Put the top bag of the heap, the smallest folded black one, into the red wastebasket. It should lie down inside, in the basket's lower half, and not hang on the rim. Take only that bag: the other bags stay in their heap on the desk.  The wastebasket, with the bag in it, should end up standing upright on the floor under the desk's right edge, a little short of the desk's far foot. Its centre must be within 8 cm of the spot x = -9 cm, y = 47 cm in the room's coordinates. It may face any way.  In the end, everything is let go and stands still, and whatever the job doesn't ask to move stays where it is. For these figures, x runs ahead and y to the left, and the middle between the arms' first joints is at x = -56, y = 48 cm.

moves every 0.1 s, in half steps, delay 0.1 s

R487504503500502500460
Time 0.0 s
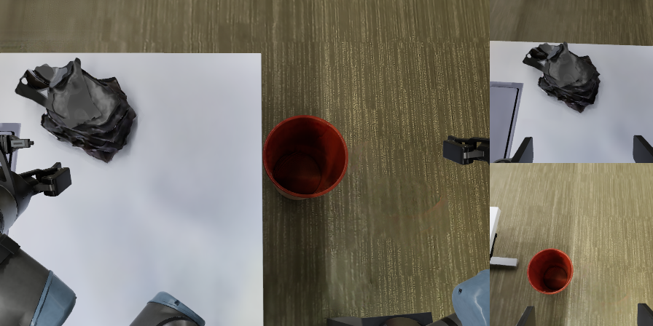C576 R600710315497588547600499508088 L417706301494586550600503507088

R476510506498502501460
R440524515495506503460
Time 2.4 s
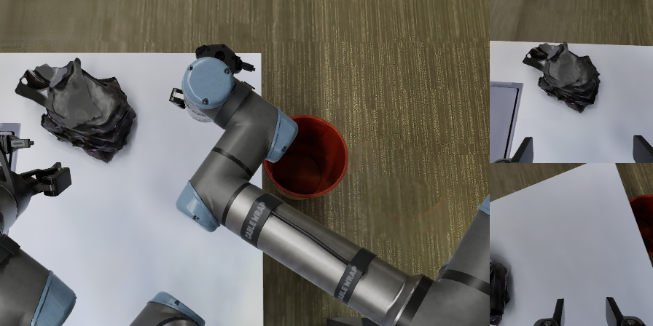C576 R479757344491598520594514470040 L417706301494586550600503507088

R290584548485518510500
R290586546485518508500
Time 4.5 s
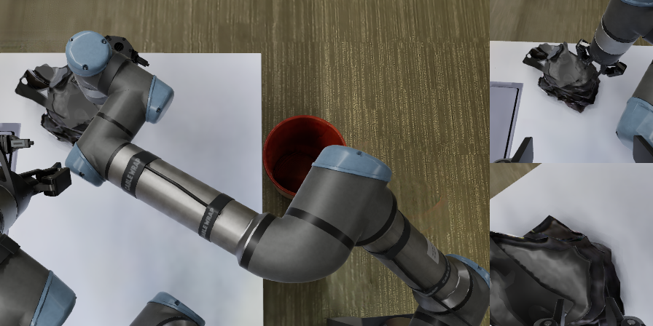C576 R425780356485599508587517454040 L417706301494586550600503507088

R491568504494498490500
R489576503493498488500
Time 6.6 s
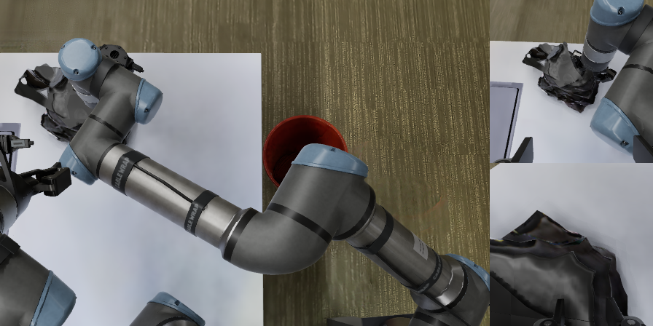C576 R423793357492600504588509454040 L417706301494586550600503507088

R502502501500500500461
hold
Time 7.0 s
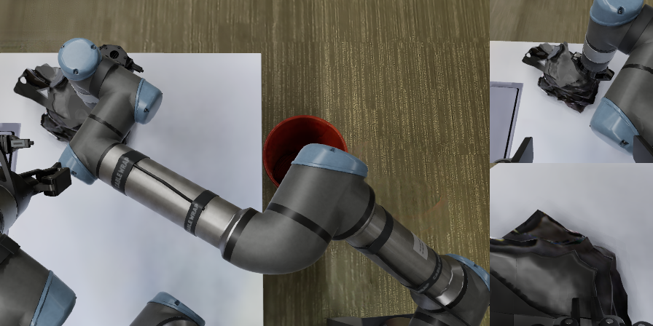C576 R423793357492600504588509454011 L417706301494586550600503507088

R501500502500500500492
R501500502500500500492
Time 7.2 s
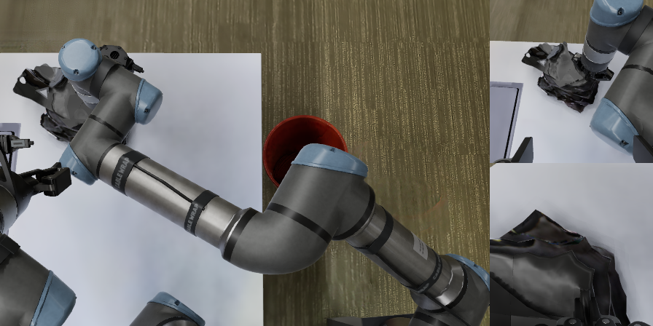C576 R423794357492600504588509454009 L417706301494586550600503507088

R502486501501500502492
R502472501503500505492
R504434501506500514492
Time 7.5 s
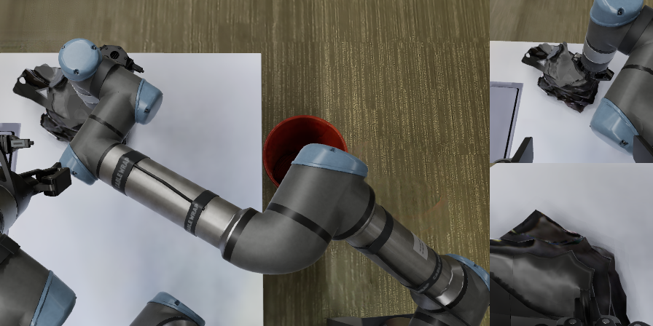C576 R423794357492600504588509454009 L417706301494586550600503507088

R505396504513500522492
R512354503516500531492
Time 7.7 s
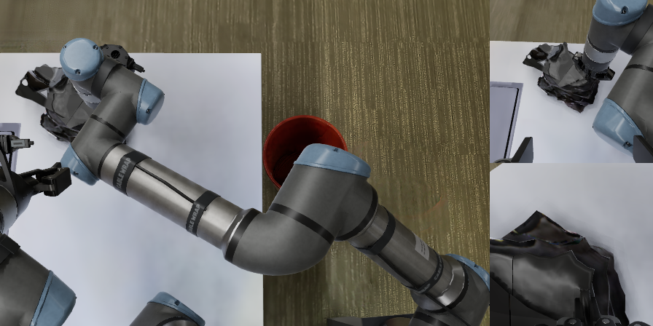C576 R423791357490599505588511454009 L417706301494586550600503507088

R517326505519498538492
R538310504520496539492
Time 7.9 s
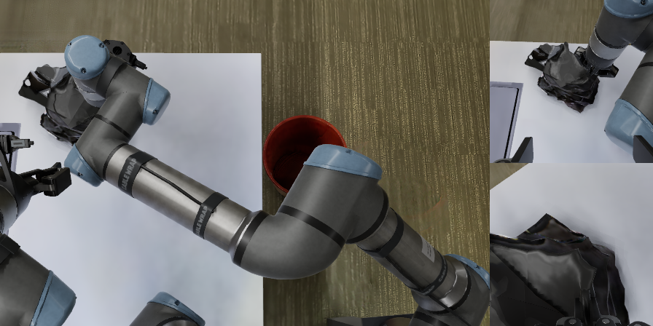C576 R423783357485598508587517455009 L417706301494586550600503507088

R557302505520494539492
R592312507520492534492
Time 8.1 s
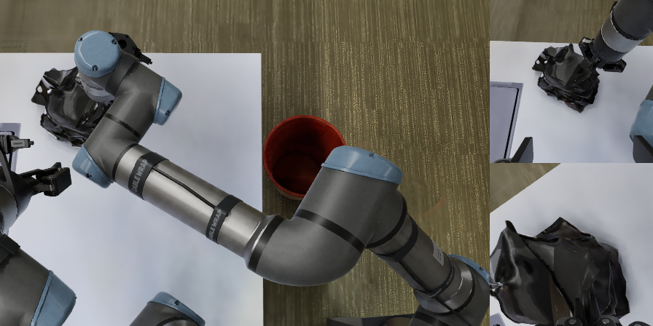C576 R425772357477596512586526456009 L417706301494586550600503507088

R618326508517488530492
R653356509513484520492
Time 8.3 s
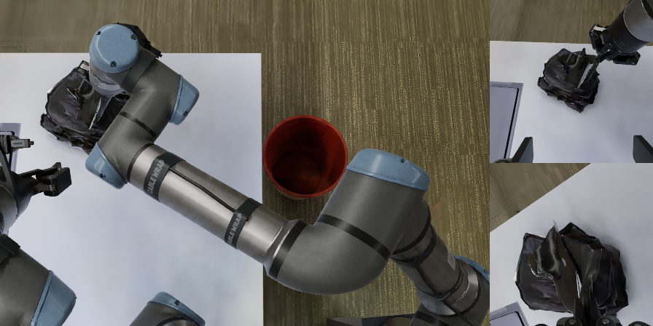C576 R430761358469594515584534459009 L417706301494586550600503507088

R677384511509482511492
R700418512504478501492
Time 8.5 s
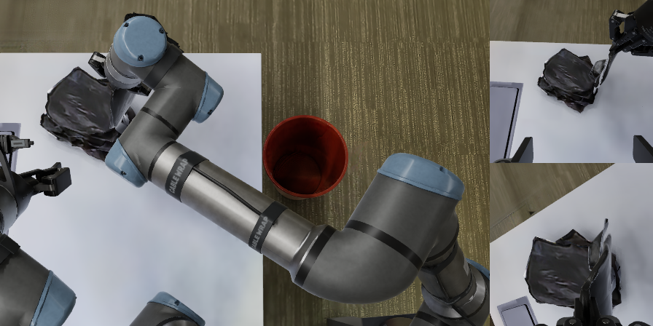C576 R438752358464592517584540462009 L417706301494586550600503507088

R715446511502478492492
R725468512499476487492
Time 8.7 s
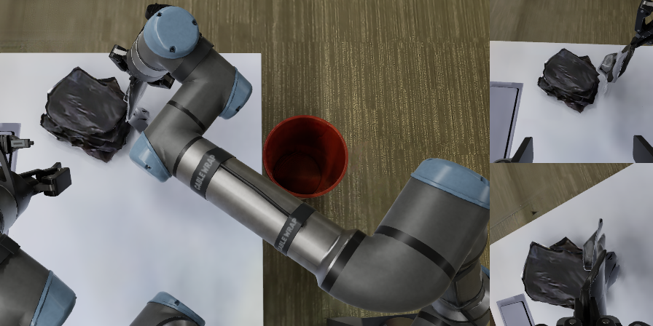C576 R450746359463591517585541466009 L417706301494586550600503507088

R729482511498476483492
R731490512497476482492
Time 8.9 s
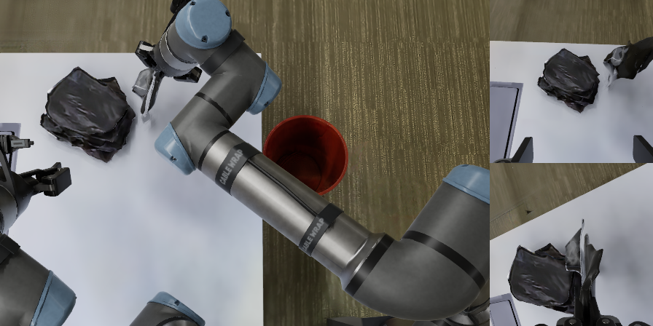C576 R463744360464592515587539471009 L417706301494586550600503507088

R731494512497476481492
R732502510497474481492
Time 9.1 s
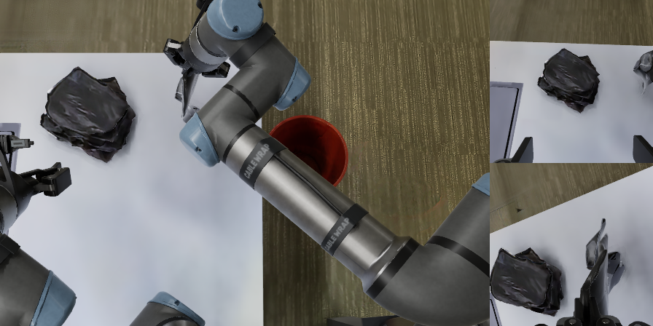C576 R477744361467594513590535475009 L417706301494586550600503507088

R732510510497474481492
R730528509497474481492
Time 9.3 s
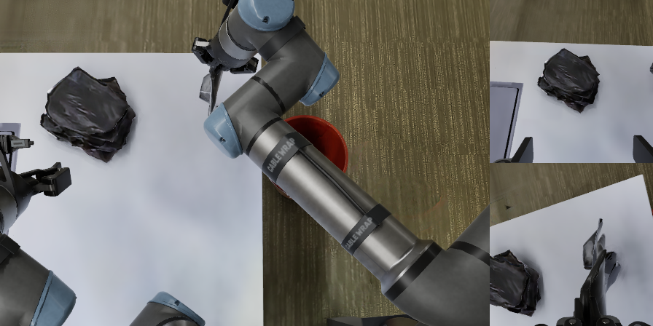C576 R491744362471595511593531480009 L417706301494586550600503507088

R727542511496474478492
R719566511496474478492
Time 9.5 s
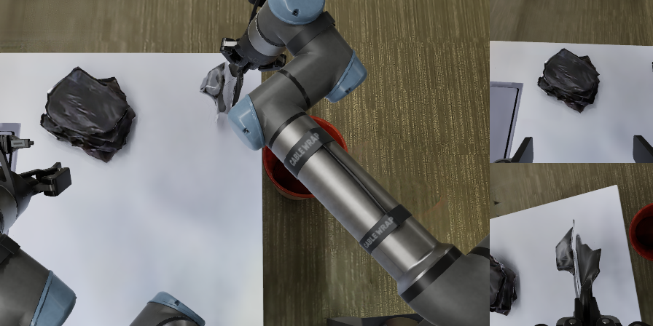C576 R505745363474596509595527485009 L417706301494586550600503507088

R713586509496474478492
R695614508497476481492
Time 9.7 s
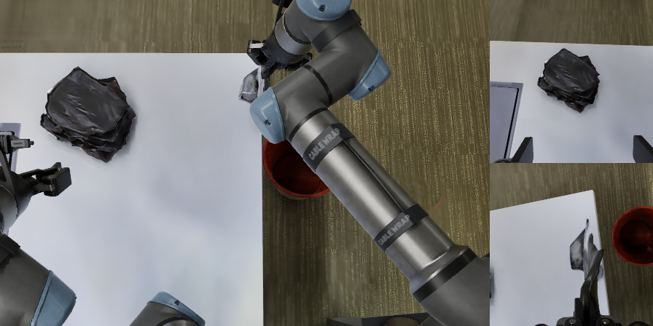C576 R518749364478597506597522490009 L417706301494586550600503507088

R681636506497476481492
R656660506498478483492
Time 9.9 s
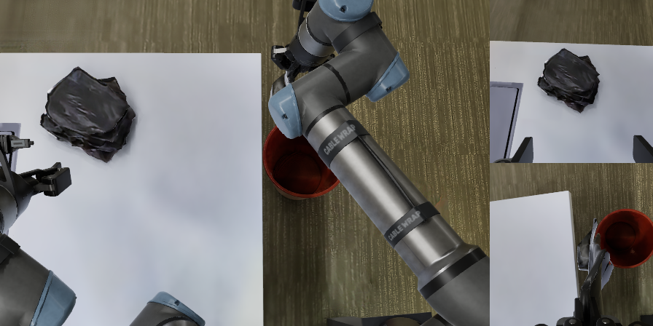C576 R530756364482598505598518495009 L417706301494586550600503507088

R636678504498480485492
R610698501498482485492
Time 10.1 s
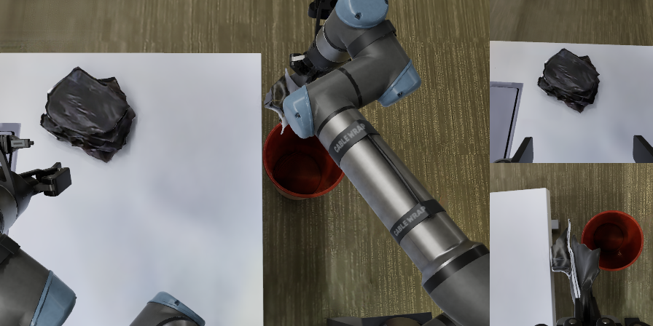C576 R540765365486599504599514499009 L417706301494586550600503507088

R589710500497484487492
R567718498497486489492
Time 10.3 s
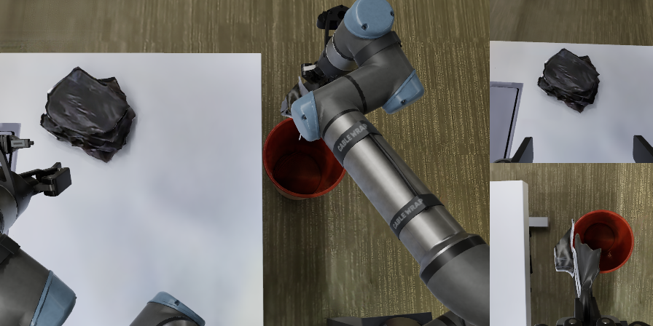C576 R547776365489599503599511503009 L417706301494586550600503507088

R551724497499488489492
R536728497498488491492
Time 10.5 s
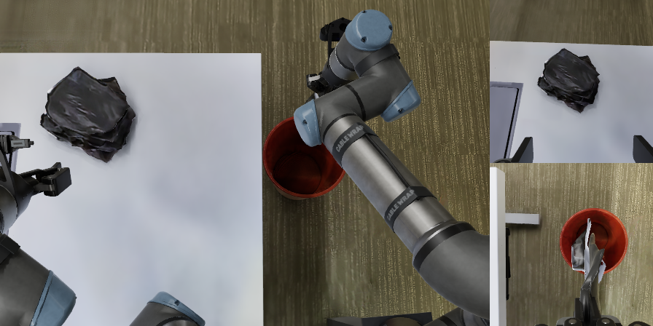C576 R552789365491600502599509506009 L417706301494586550600503507088

R526730497498490491492
R520732495498490491492
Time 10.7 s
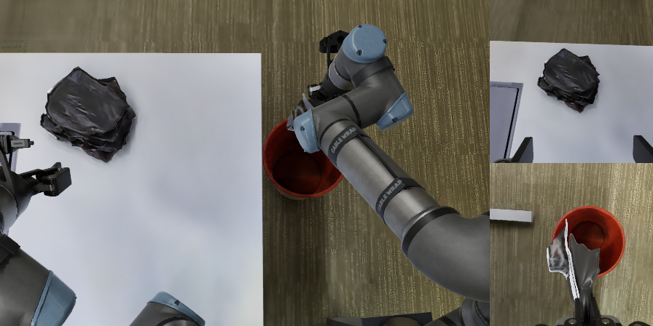C576 R554803365493600501599507508009 L417706301494586550600503507088

R516732494498490491492
R514732494498490491492
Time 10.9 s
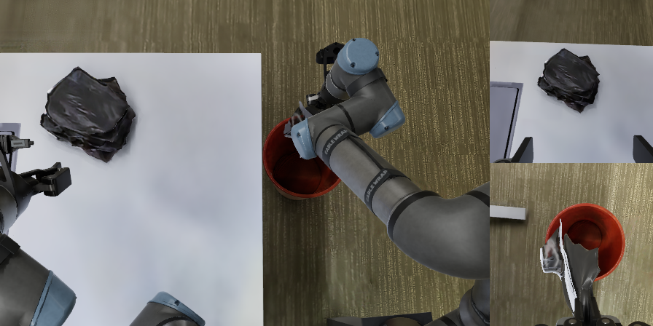C576 R555817365495600501599505510009 L417706301494586550600503507088

R512732493500492494492
R510718494500492494492
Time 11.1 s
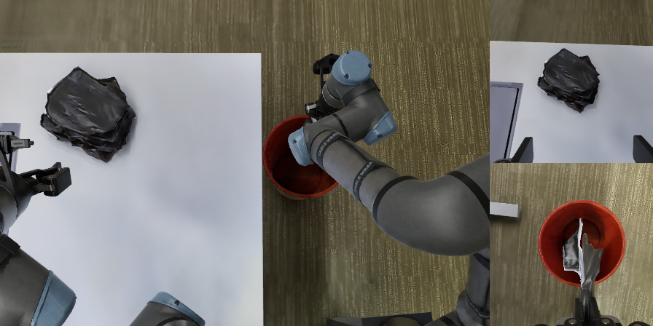C576 R556831365497600500599503512009 L417706301494586550600503507088

R510704494500492494492
R507664496499494496492
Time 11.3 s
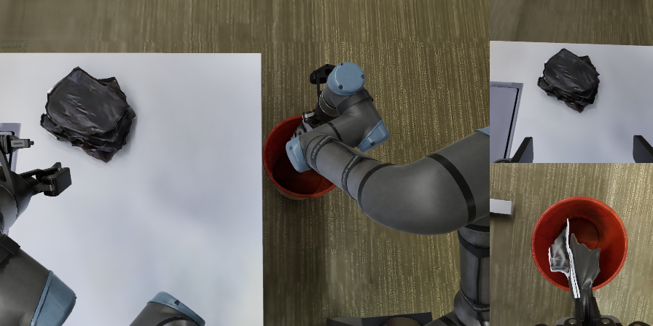C576 R557844364498600500599502514009 L417706301494586550600503507088

R505626497499494496492
R502582499
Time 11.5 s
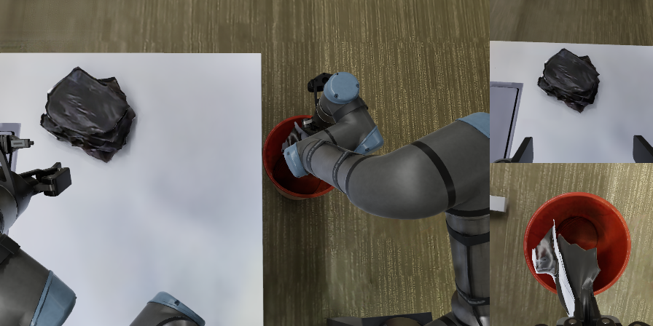C576 R557855364499600500599501515009 L417706301494586550600503507088

R500548500
R499526502
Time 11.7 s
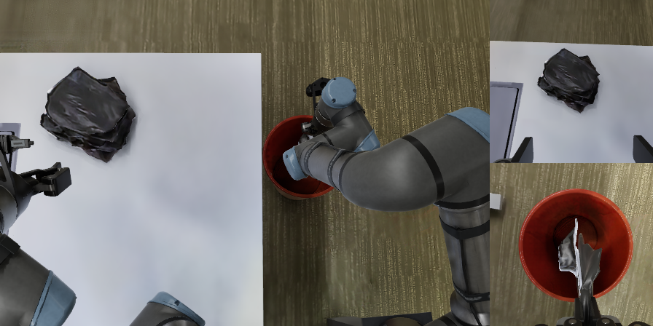C576 R558861364500600500599500516009 L417706301494586550600503507088

R498512501
R498506501
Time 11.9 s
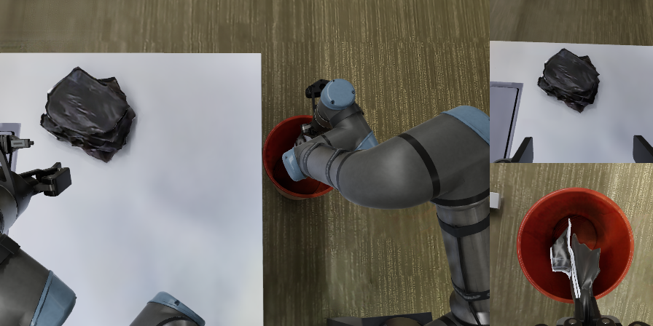C576 R558863364500600500599500517009 L417706301494586550600503507088

hold
hold
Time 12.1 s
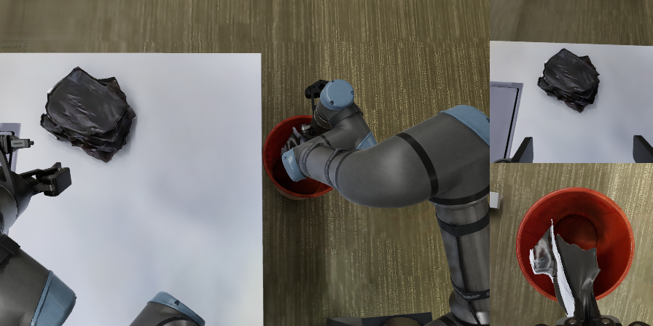C576 R558864364500600500599500517009 L417706301494586550600503507088

R500496500
R500494500
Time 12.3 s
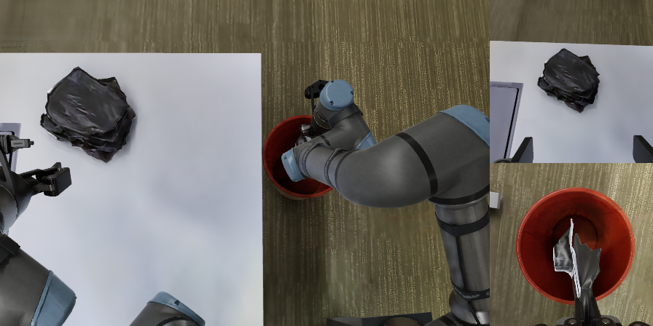C576 R558864364500600500599500517009 L417706301494586550600503507088

R500494500
R500496500
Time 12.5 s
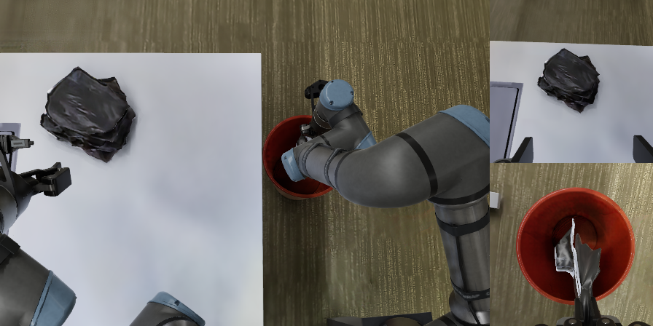C576 R558864364500600500599500517009 L417706301494586550600503507088

R500496500
hold
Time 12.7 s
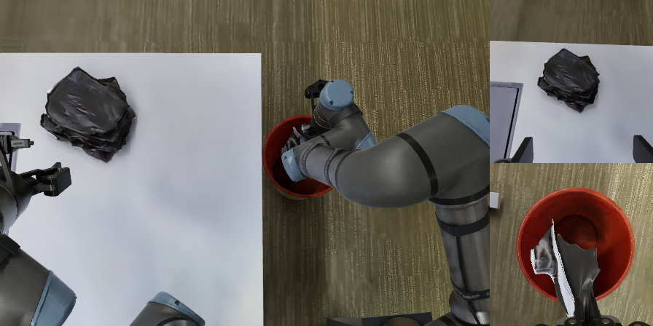C576 R558864364500600500599500517009 L417706301494586550600503507088

hold
hold
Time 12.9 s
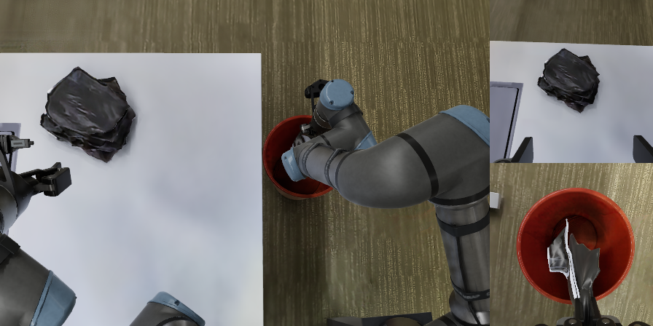C576 R558863364500600500599500517009 L417706301494586550600503507088

hold
hold
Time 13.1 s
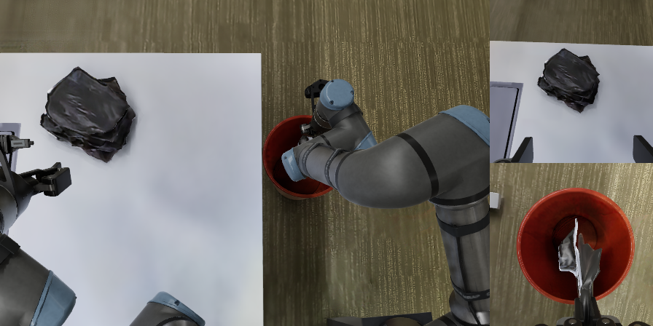C576 R558863364500600500599500517009 L417706301494586550600503507088

hold
hold
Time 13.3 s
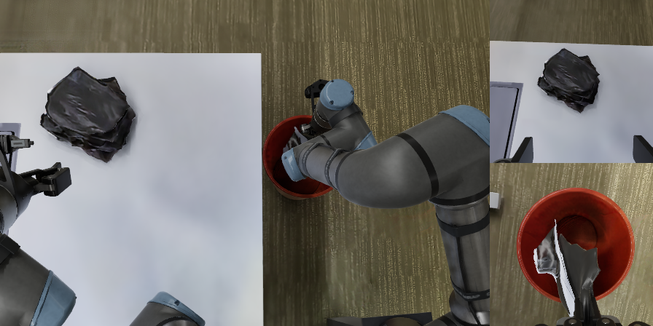C576 R558863364500600500599500517009 L417706301494586550600503507088

hold
hold
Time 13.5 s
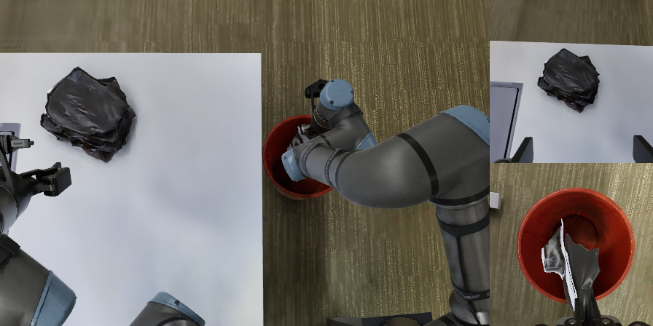C576 R557863364500600500599500517009 L417706301494586550600503507088

hold
hold
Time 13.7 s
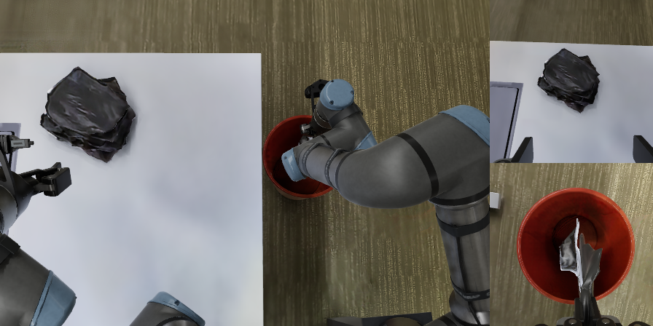C576 R557863364500600500599500517009 L417706301494586550600503507088

hold
hold
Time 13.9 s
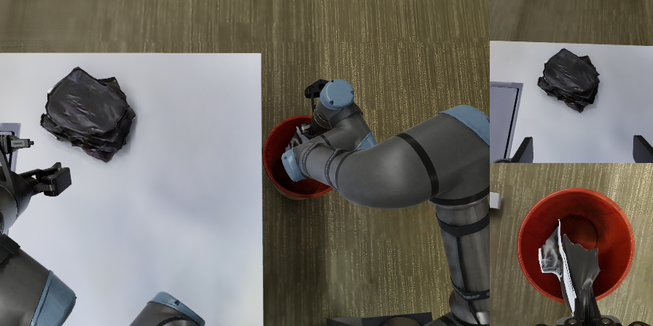C576 R557863364500600500599500517009 L417706301494586550600503507088

hold
hold
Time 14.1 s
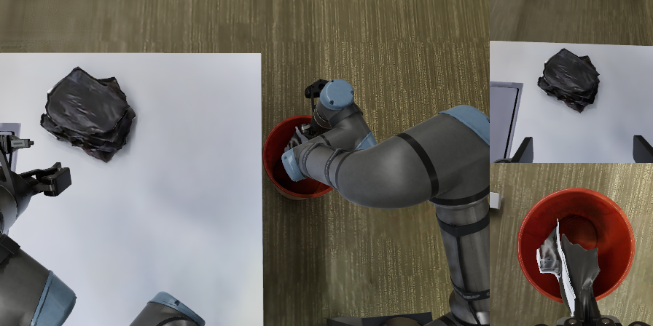C576 R557863364500600500599500517009 L417706301494586550600503507088

hold
hold
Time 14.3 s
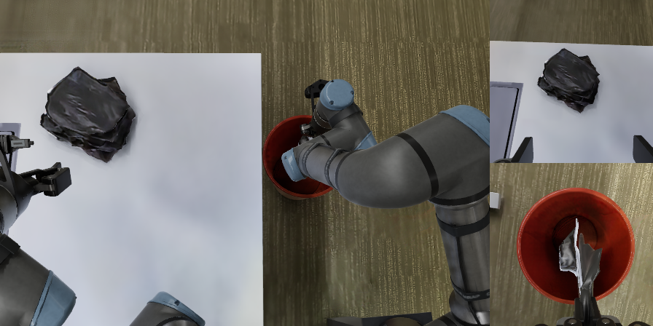C576 R557863364500600500599500517009 L417706301494586550600503507088

hold
hold
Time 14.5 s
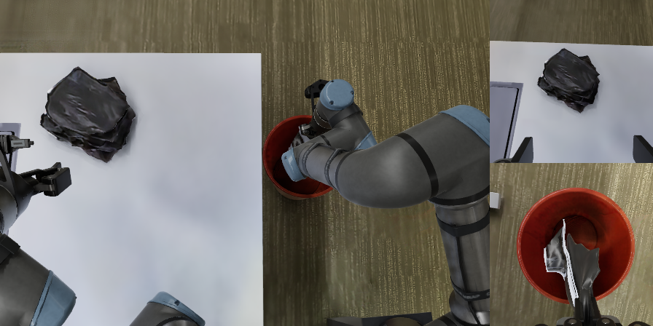C576 R557863364500600500599500517009 L417706301494586550600503507088

hold
hold
